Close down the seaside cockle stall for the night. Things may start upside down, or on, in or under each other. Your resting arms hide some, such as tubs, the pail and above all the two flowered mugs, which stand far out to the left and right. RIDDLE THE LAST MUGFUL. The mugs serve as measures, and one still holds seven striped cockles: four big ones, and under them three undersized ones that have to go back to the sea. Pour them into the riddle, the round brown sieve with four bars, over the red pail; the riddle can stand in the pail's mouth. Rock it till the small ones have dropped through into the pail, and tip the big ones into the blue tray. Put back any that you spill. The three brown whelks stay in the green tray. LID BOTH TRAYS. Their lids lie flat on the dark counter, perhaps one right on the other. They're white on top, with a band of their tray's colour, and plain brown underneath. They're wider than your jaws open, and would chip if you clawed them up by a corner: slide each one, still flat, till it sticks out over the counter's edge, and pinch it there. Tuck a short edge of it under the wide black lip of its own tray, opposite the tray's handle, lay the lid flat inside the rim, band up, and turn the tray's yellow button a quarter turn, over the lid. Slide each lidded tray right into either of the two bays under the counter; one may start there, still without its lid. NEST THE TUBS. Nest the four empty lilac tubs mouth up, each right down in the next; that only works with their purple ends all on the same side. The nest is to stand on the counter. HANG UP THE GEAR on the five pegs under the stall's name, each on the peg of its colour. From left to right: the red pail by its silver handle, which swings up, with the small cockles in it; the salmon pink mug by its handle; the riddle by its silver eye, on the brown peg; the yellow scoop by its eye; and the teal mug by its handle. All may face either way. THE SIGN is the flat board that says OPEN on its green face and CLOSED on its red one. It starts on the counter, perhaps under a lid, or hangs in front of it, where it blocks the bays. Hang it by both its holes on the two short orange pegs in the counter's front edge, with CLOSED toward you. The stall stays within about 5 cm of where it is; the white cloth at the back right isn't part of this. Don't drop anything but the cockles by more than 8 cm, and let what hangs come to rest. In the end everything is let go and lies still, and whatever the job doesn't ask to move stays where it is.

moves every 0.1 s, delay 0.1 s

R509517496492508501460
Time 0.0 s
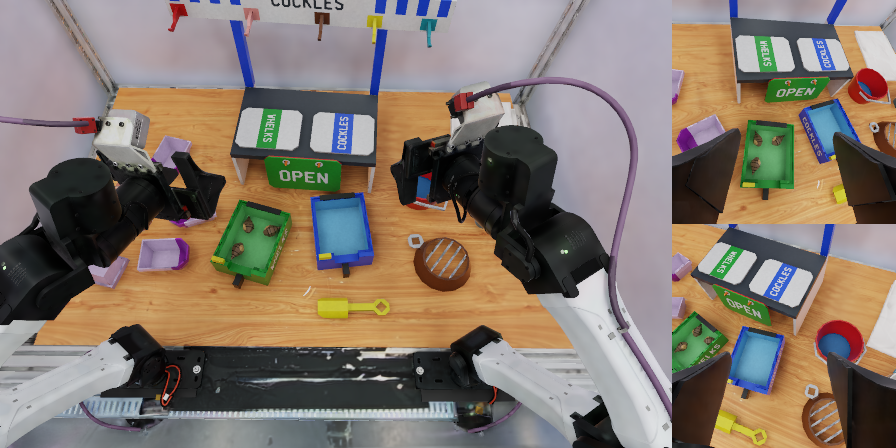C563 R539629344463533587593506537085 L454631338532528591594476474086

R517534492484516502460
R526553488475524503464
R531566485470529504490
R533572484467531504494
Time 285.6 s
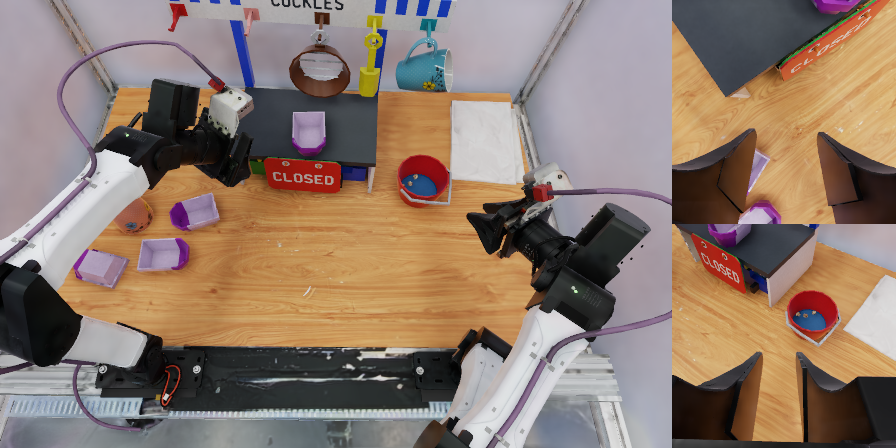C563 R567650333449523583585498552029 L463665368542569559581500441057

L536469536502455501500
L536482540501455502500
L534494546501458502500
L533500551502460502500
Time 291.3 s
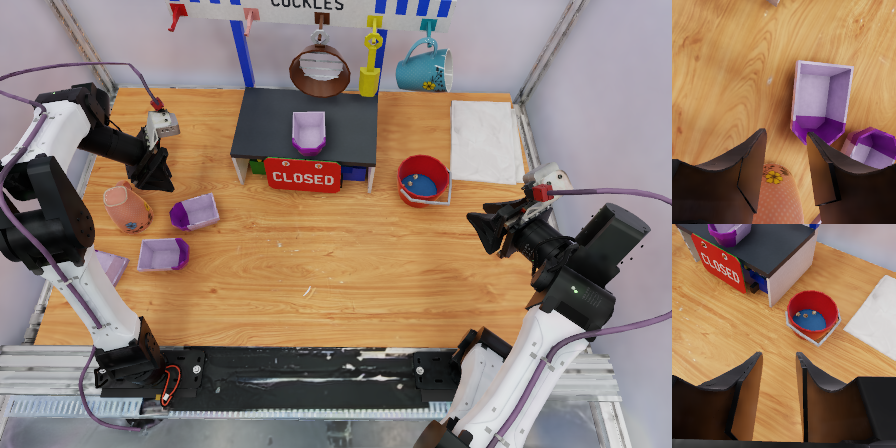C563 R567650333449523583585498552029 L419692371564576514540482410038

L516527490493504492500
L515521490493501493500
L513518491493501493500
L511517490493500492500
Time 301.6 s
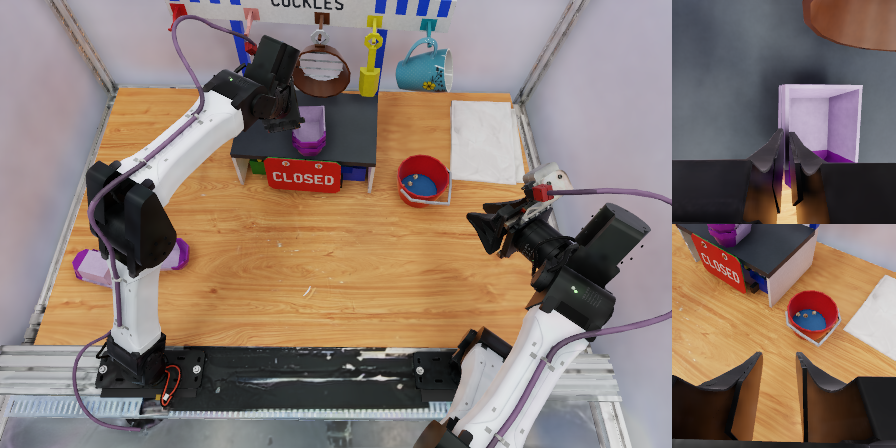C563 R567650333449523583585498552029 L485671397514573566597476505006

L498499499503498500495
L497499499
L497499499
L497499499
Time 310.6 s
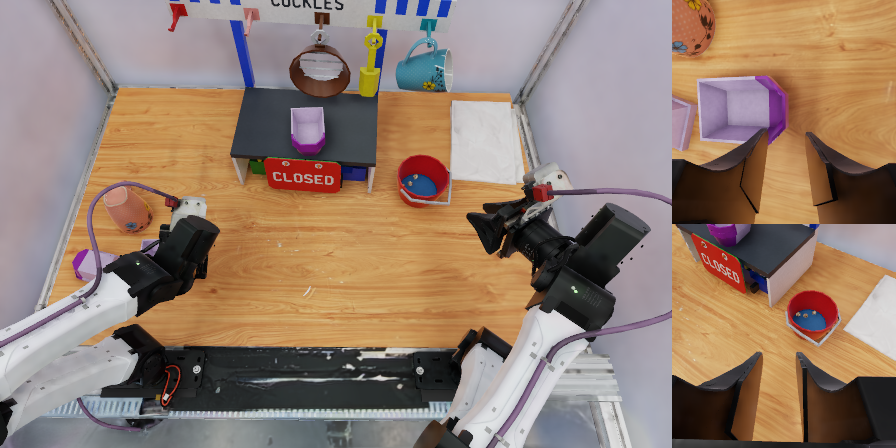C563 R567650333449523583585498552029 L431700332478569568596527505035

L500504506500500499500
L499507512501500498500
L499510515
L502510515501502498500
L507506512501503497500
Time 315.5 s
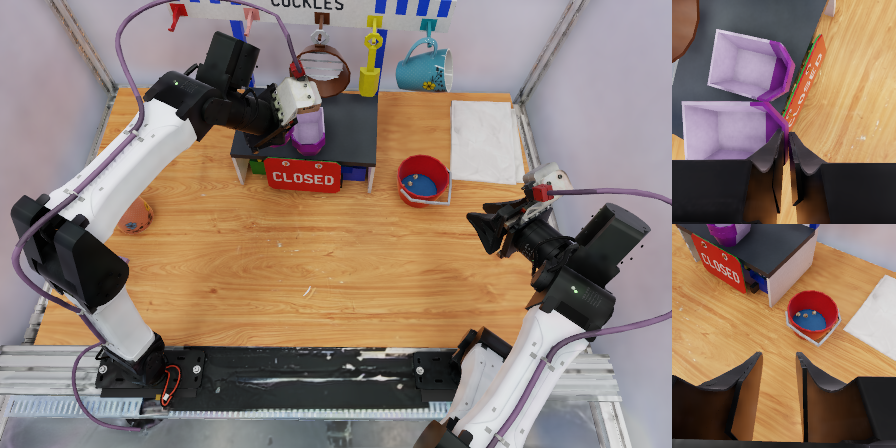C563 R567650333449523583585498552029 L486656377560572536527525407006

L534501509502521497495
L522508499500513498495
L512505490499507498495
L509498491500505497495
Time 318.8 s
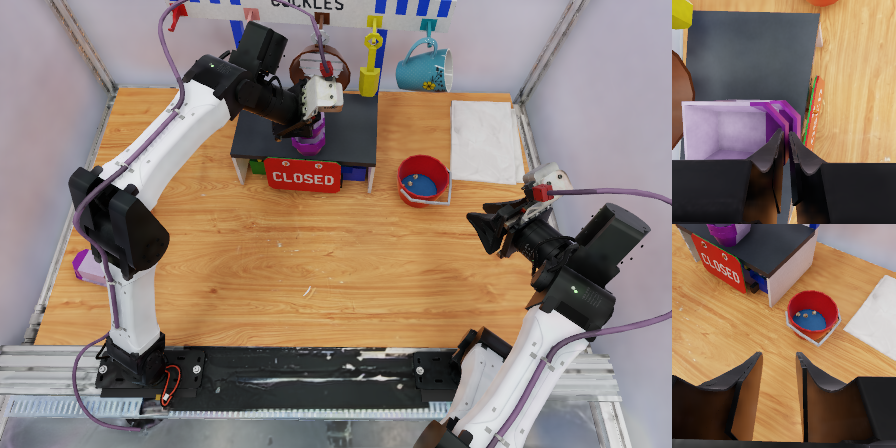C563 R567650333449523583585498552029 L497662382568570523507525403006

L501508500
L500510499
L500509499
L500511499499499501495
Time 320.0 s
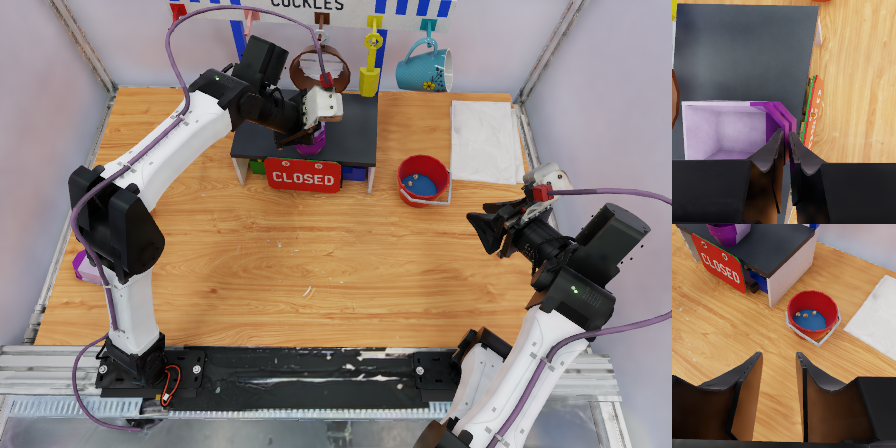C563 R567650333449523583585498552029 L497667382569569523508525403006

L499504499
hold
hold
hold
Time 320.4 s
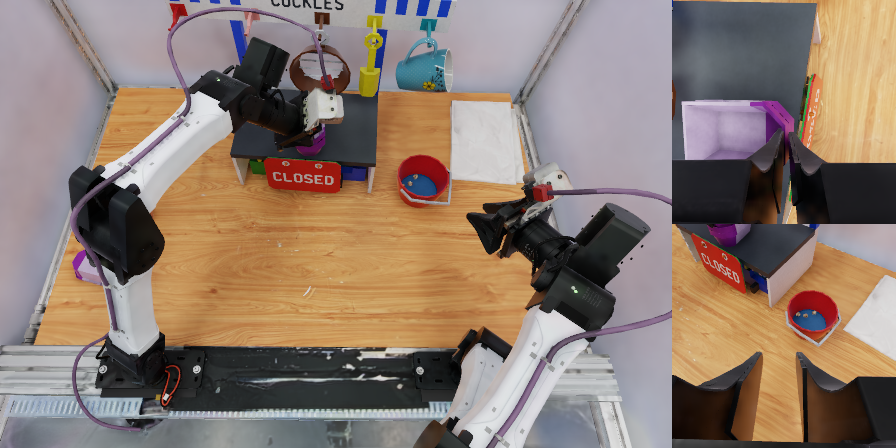C563 R567650333449523583585498552029 L497667381568570523508525403006

L499501500500500501521
L499501500500500501521
L499501500500500501519
hold
hold
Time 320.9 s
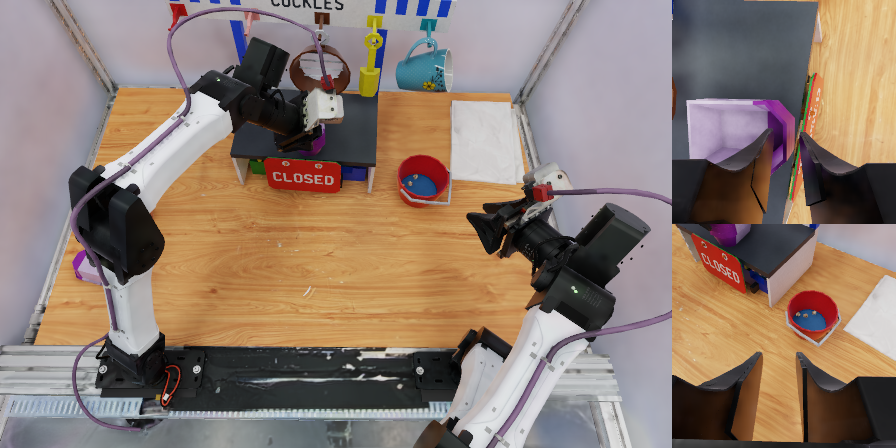C563 R567650333449523583585498552029 L497667382567570524508525404025

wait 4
L494490497498500500500
L487479495497499501500
L478466499500491498540
L473459504504483495540
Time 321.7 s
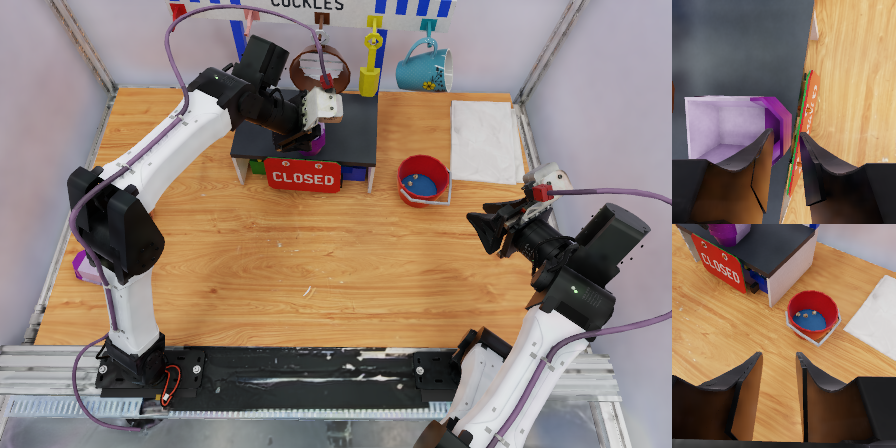C563 R567650333449523583585498552029 L496665380567571523508524403031

L458475500504469493540
L447491496504458491518
L441510489502452491514
L441515491502449490505
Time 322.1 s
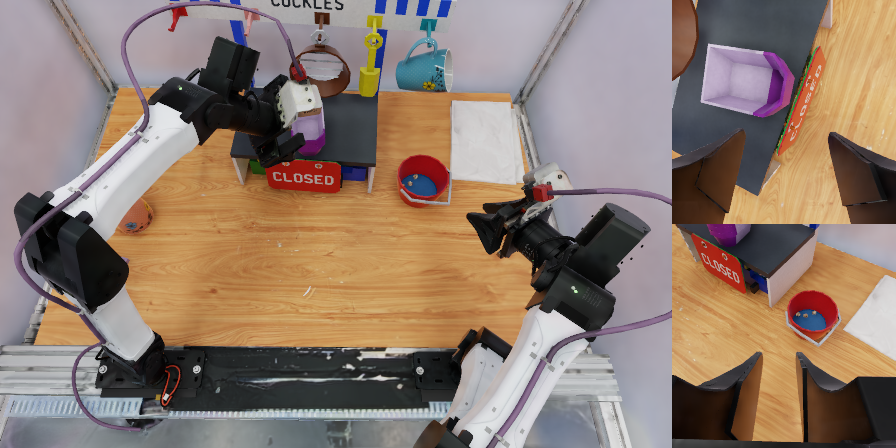C563 R567650333449523583585498552029 L484659374561568540532525409079

L441515493502448490500
L439517493502447490500
L438518490502447490500
L437519488502447491500
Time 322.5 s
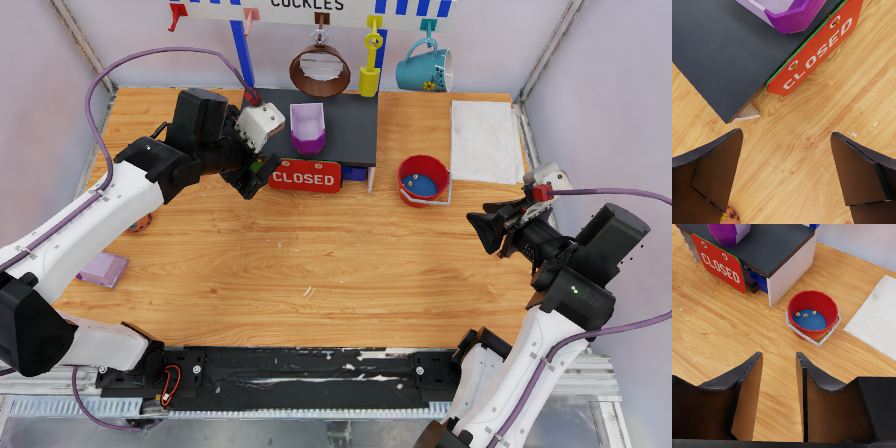C563 R567650333449523583585498552029 L467666365541566563569522431081

L436519486503447491500
L436520484503447492500
L435522482502447492500
L435522480502447493500
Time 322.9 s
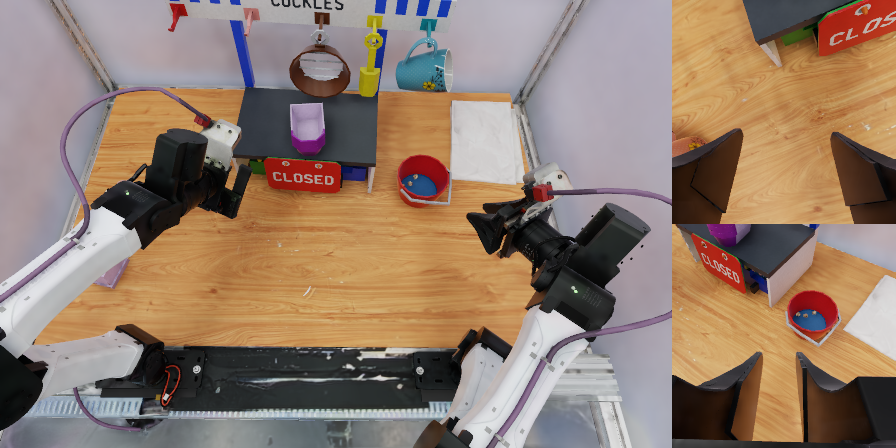C563 R567650333449523583585498552029 L450672357514564576593517469081

L435523478501447493500
L434527474500448494500
L434528472500448495500
L434528470499449495500
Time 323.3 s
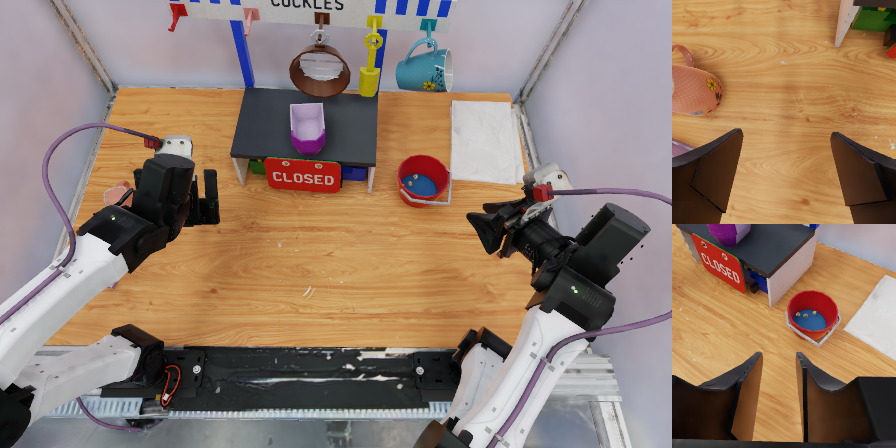C563 R567650333449523583585498552029 L433677349484563576599509513081

L435527469499449496500
L436527468499450496500
L437527467499451496500
L438527467499451496500
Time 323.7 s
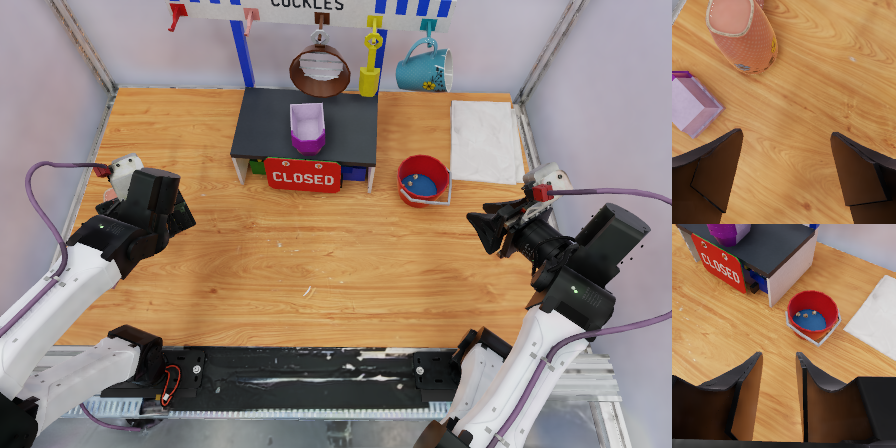C563 R567650333449523583585498552029 L417683341457565562583502556081

L439525468500452496500
L440525470500453497500
L443528476499460498500
L446531481498466499500
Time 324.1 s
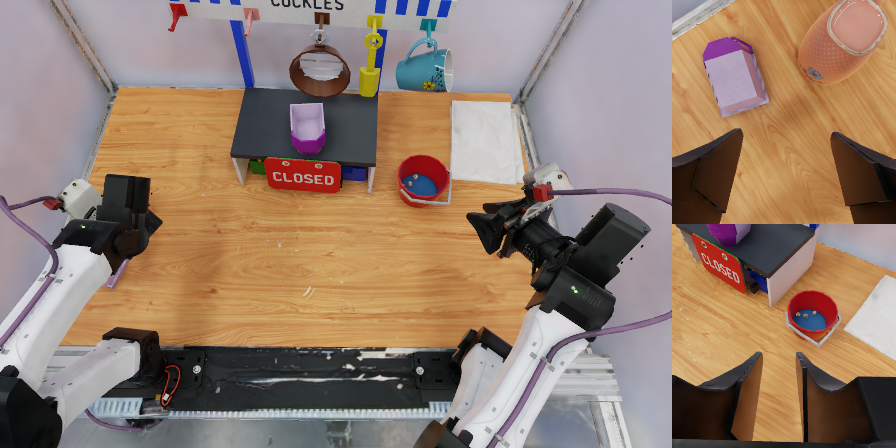C563 R567650333449523583585498552029 L400688333438568539550495587081

L458532485496477501500
L469531489495487501500
L483523494496494501500
L490515497497498501500
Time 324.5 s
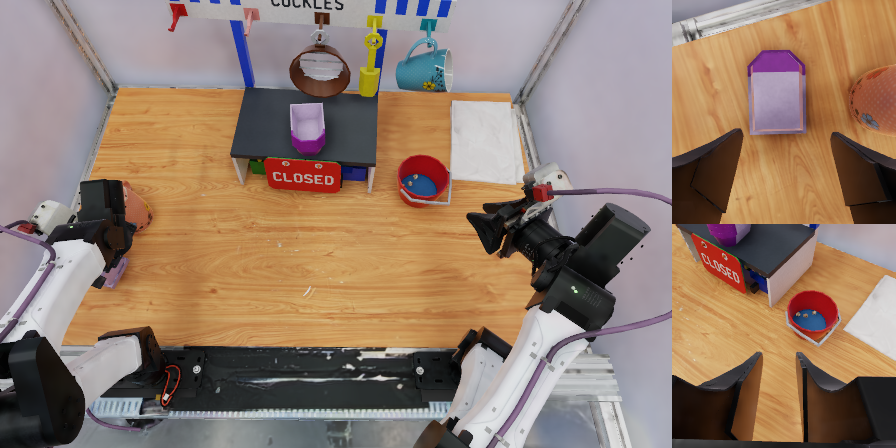C563 R567650333449523583585498552029 L388696328432570521527497596081

L495509499497499502500
L496508498496500501500
L496509496495499501500
L496509495495499501500
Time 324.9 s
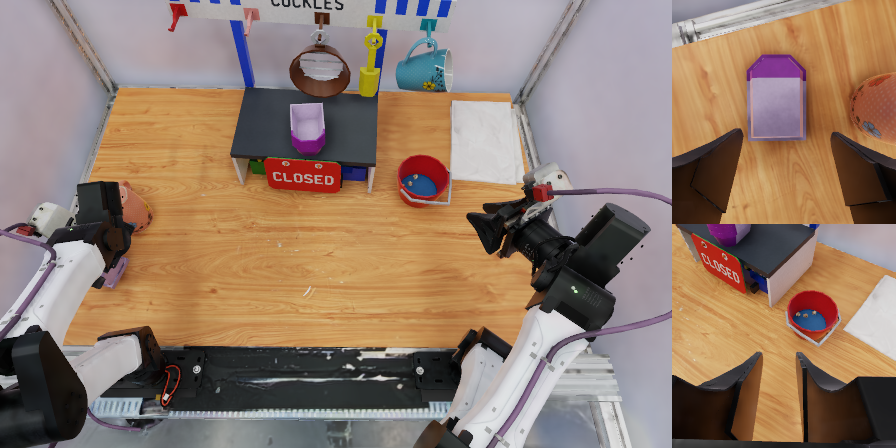C563 R567650333449523583585498552029 L387697329431569522527496596081

L497508495495499501500
L497505495497499501500
L497501497
L497499498
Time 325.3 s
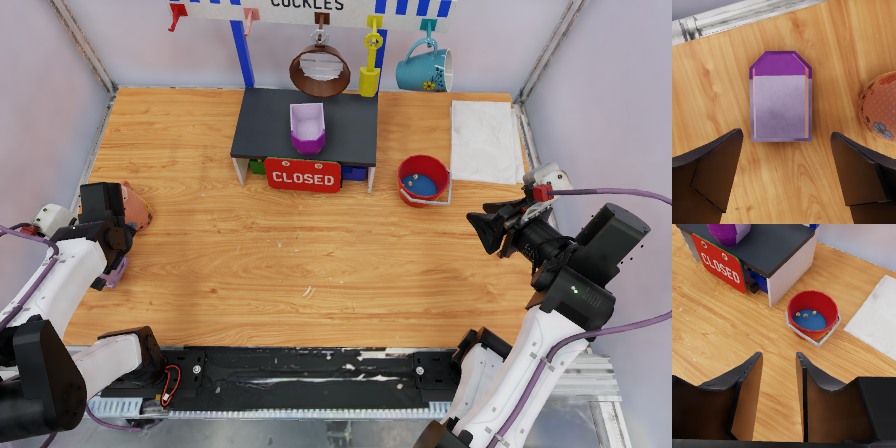C563 R567650333449523583585498552029 L386700328432570519527499596081

L498498499
L498498499
L499498500
hold
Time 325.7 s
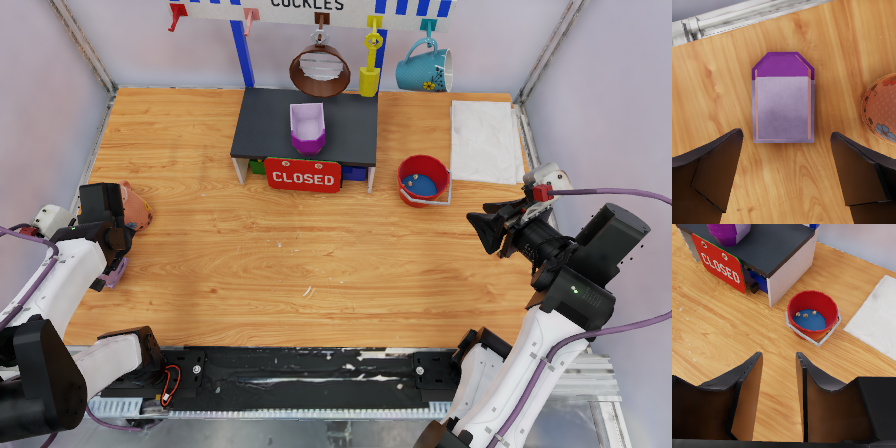C563 R567650333449523583585498552029 L386700328431570519526500596081

hold
hold
hold
hold
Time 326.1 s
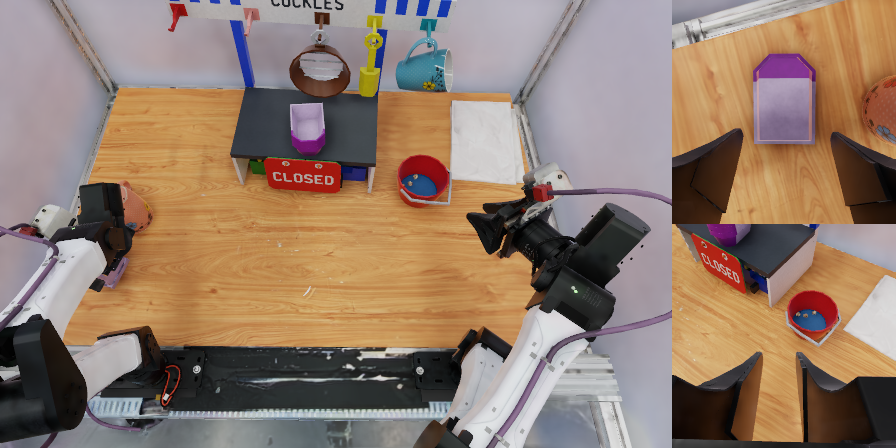C563 R567650333449523583585498552029 L386700327431570518526500597081

L494504506502501500500
L489507510
L488508511503501501500
L489512509
L492512507501503499500
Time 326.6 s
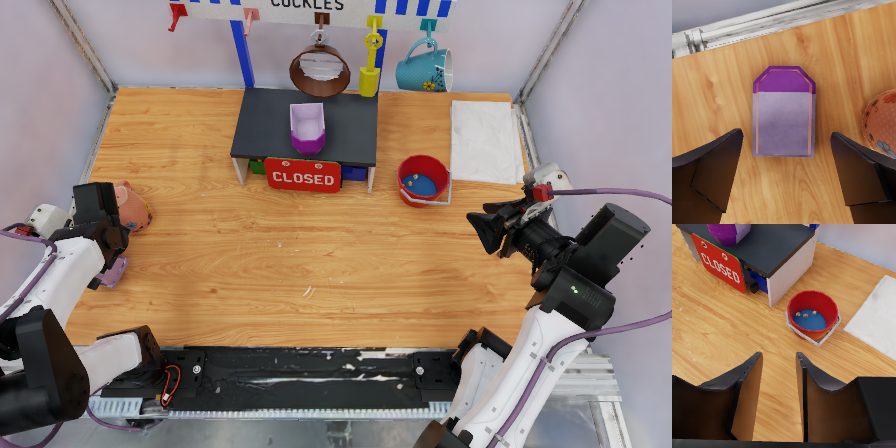C563 R567650333449523583585498552029 L382701329429568518525500597081

L493512506
L495512505500502498500
L498510505501503497500
L499510504501502497492
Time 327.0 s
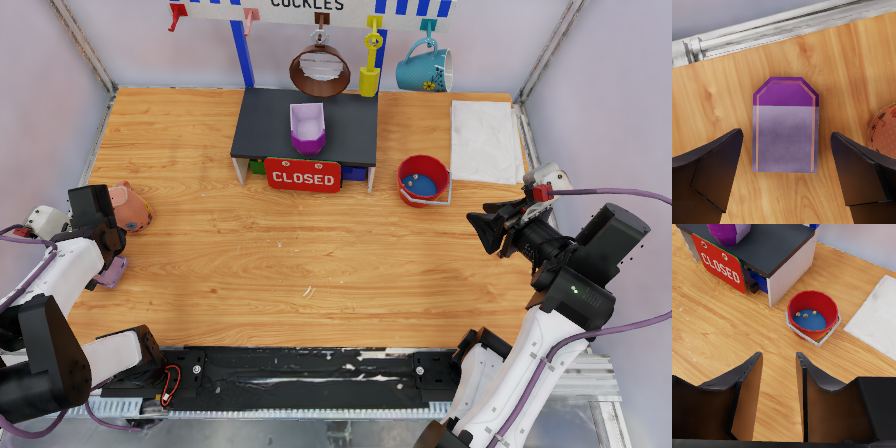C563 R567650333449523583585498552029 L379703329428567517524501597081

L498510503501502497492
L498512503500502497494
L500511503500502497500
L501508503500502497500
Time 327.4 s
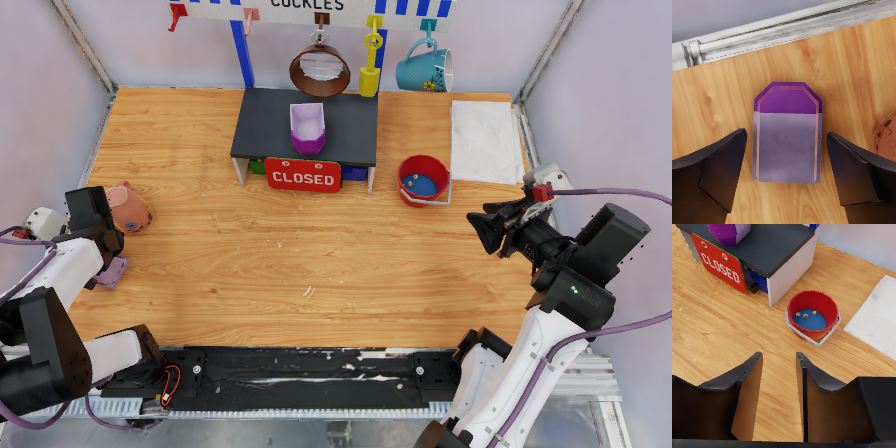C563 R567650333449523583585498552029 L378705329428568516523501597074

L503506504501503497500
L503505503501503497500
L504505503501502497500
L504505502501502497500
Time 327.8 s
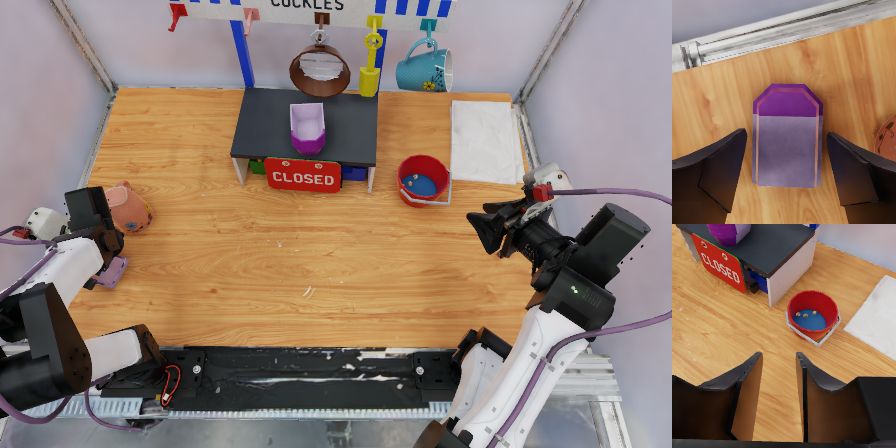C563 R567650333449523583585498552029 L377705329428568517524502597074

L503505502501502497500
L502504501
L501502501
hold
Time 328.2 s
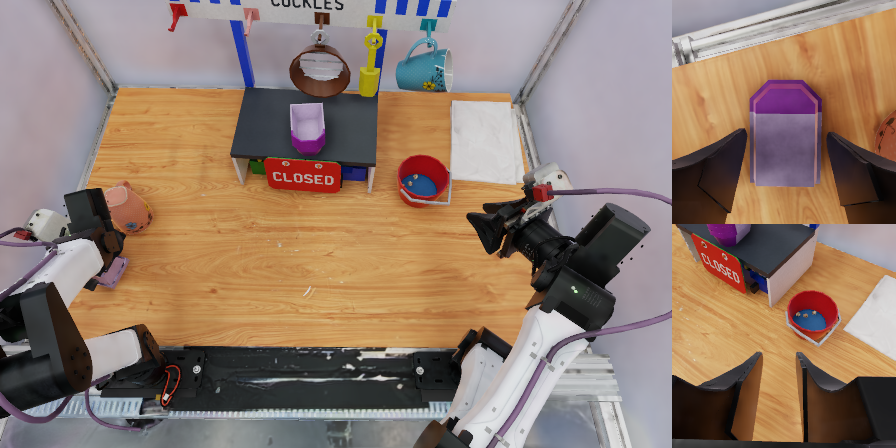C563 R567650333449523583585498552029 L378707329430569518525500597074

hold
hold
hold
L500500500499500500467
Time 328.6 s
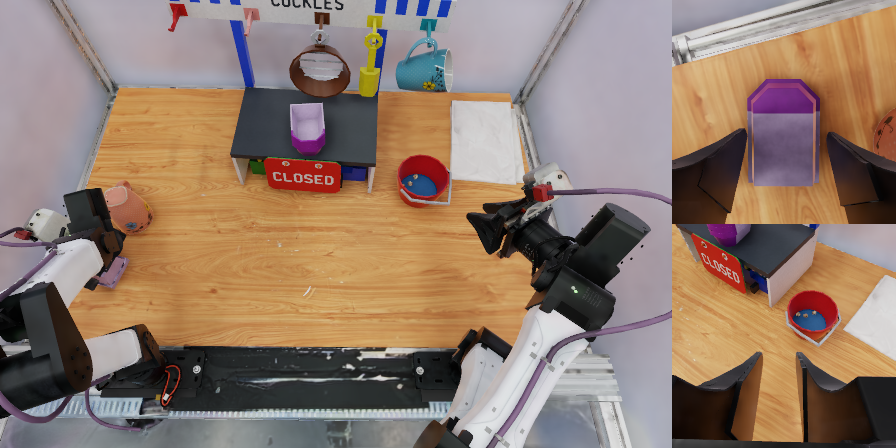C563 R567650333449523583585498552029 L378707329431570519526500597074

L500500500499500500467
L500499500500500500476
L500499500500499500485
L500499500500499500485
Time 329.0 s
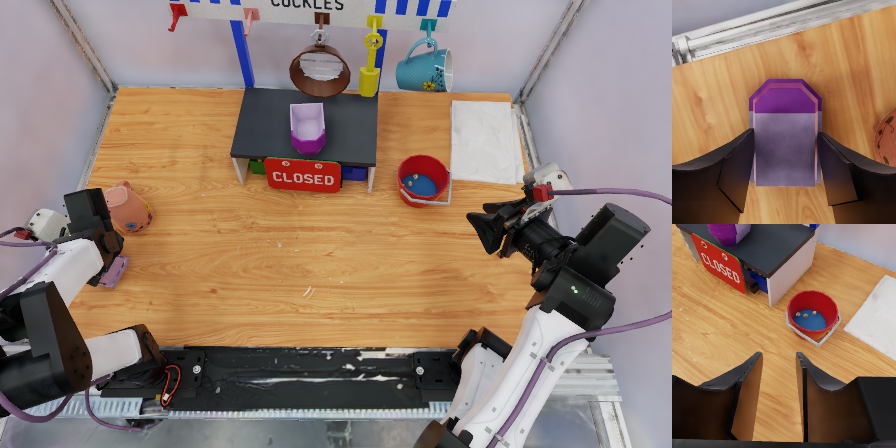C563 R567650333449523583585498552029 L378707329431570519526500597057

L500499500500499500485
L505490492496499499490
L510480484492500497490
L520466483492502492490
L526453485494503489490
L546450491498508478490
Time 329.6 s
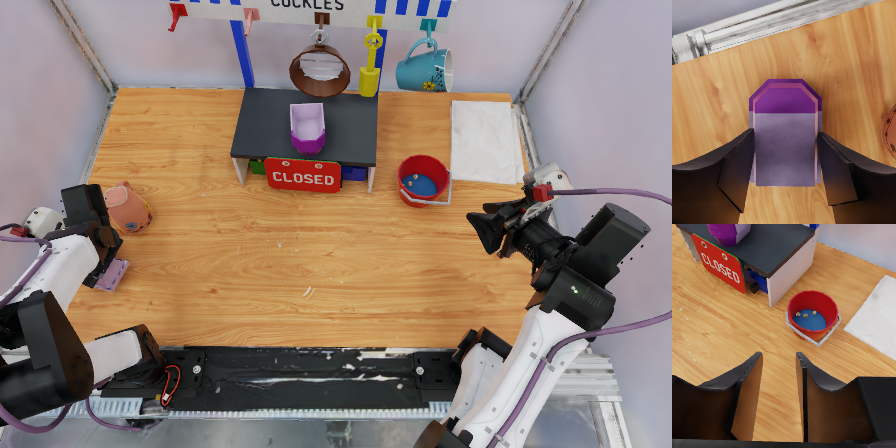C563 R567650333449523583585498552029 L380702327434573515527505596057

L564455491499512468490
L576462490499516460490
L582464489499517457490
L583464490499518456490
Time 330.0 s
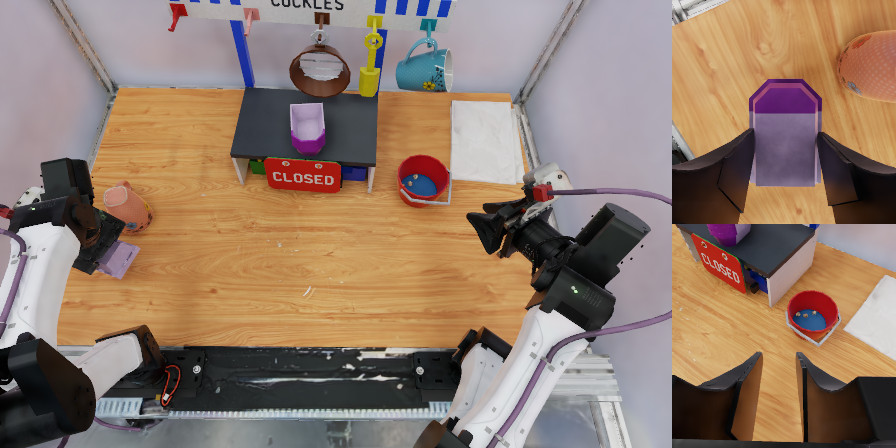C563 R567650333449523583585498552029 L394687328456586524538494592057

L584461492500519456490
L584459493501519456490
L584458493501519456490
R490491501507493498500 L583457494501520456490
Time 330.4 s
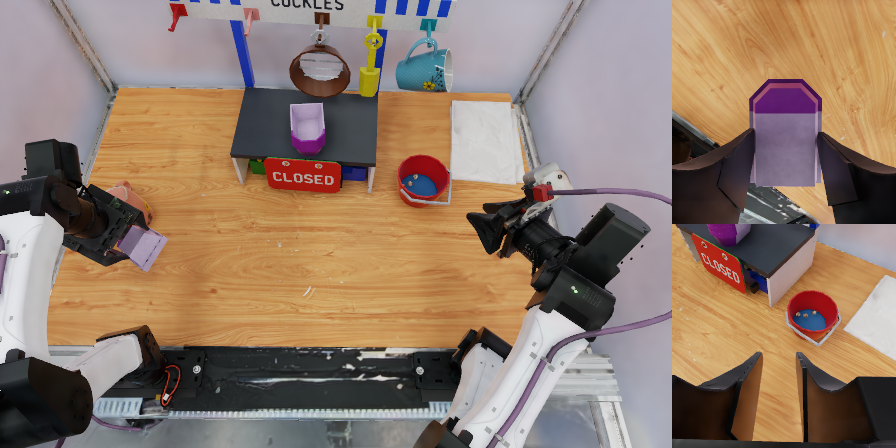C563 R567650333449523583585498552029 L415676329495595530547475585057

R479481502514486496500 L582455495501520455490
R463471500522477493500 L581452496501519455490
R451466498527472492500 L580449497502519455490
R445465496529469492500 L580447497503519455490
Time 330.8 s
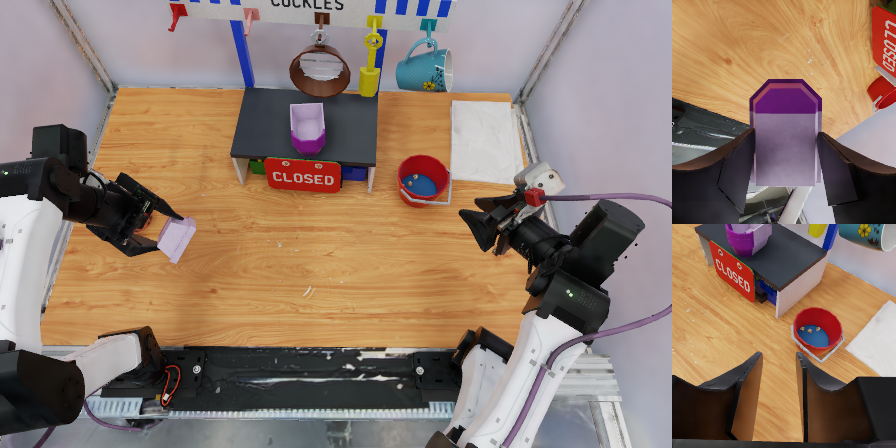C563 R560645333439516578577489563029 L436666329535589528549456575057

R444465496530468493500 L578444498503519454490
R446467496529469493500 L577442501504519453490
R447469496529469494500 L575439504505519453490
R448471496528470494500 L574435504507520452490
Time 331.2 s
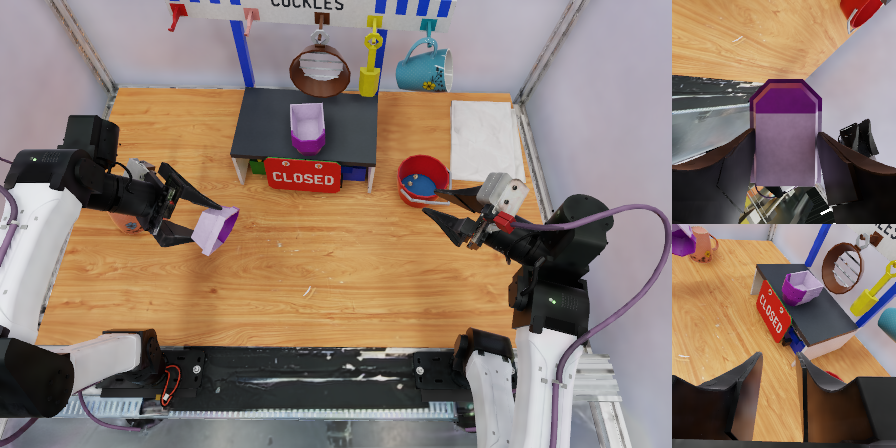C563 R541637330415503553549465580029 L457655329569569519543439566057

R448475497527470494500 L573434501507521452490
R448476499527471493500 L568439495505522455490
R449471499529471494500 L563442490503523458490
R451468501527477495500 L549459488499519467490
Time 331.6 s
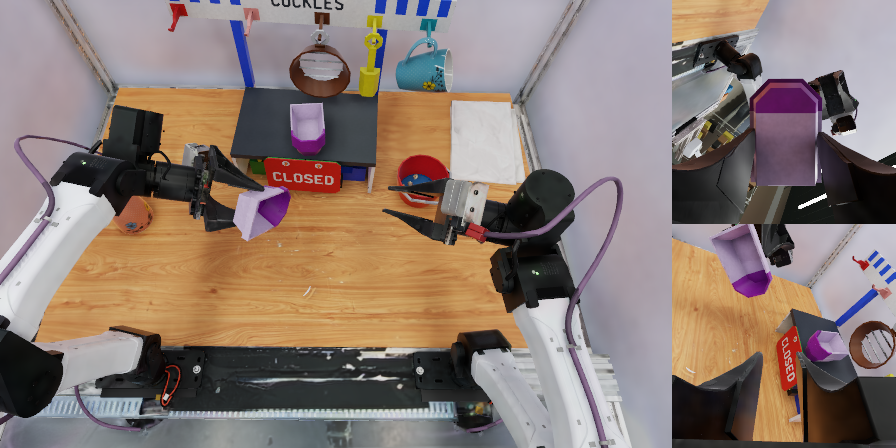C563 R524632327402500520517448584029 L479643331592537508527422556057

R453472502524482497500 L536474486495516476490
R461480499517489499500 L520482488496511485490
R469489498509495500500 L509484491498508490490
R484492500506500500500 L501484493501505493490
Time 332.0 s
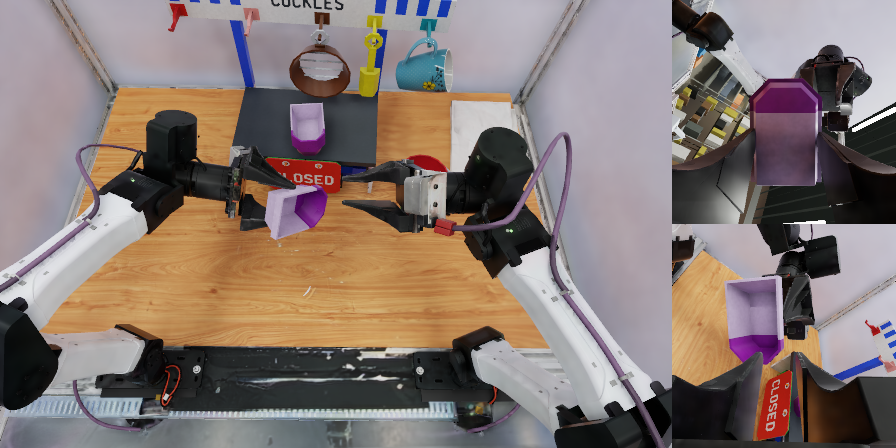C563 R508626325400501496496434575029 L491639329598518496517420558057

R493491504505503501500 L499488492501505494490
R499491508505504501500 L499492491501505496490
R500492507504504501500 L499493491501505496490
R500492507503504501500 L499494492501505497490
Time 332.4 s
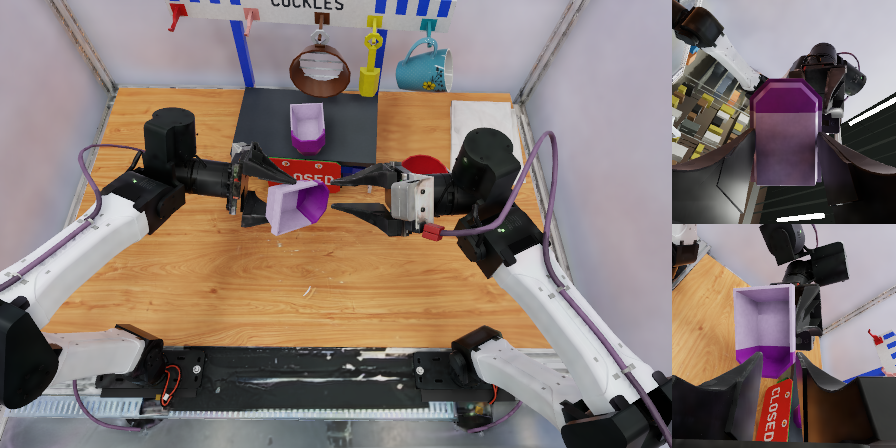C563 R505626324400501494495433574029 L491637329599515495515419557057

R500492507503503501500 L499496494501503498490
R500493505503503501500 L499497496
R500495503503502501500 L499499498
R500497502
